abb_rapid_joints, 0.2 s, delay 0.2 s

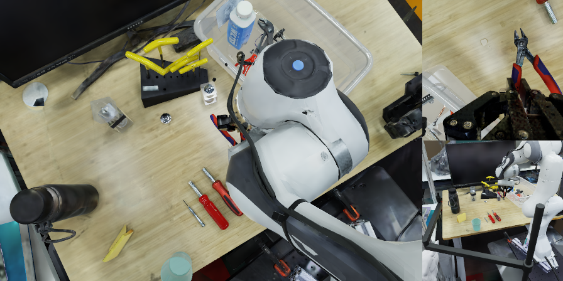R joints -7 -1 8 -141 2 143 30, 491 14 152, 4 1 -100, 53 85 3, 12. Camera 433 150 746, 12 -10 -99, -59 -81 0
MoveAbsJ [-6.5,-0.6,8.1,-140.6,2.4,143.5,30.1], vmax, fine, tool0;
g_MoveTo 12.2;

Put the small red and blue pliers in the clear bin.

MoveAbsJ [-11.0,-2.7,2.7,-135.2,3.1,136.9,15.2], vmax, fine, tool0;
g_MoveTo 0.2;
